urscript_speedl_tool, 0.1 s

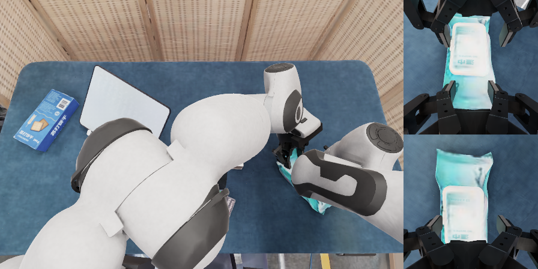R 340 771 176, -2 100 -2, -80 -2 -60, 80. L 298 783 242, 33 83 -46, -80 -2 -60, 48. Camera 841, 0 92 39, 100 0 0

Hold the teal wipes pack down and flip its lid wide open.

speedl(in_tool([0.000, 0.011, 0.005, 0.00, 0.00, 0.00]), a=5) # right
rq_move(15) # right
speedl(in_tool([0.000, 0.000, 0.000, 0.00, 0.00, 0.00]), a=5) # left
rq_move(111) # left
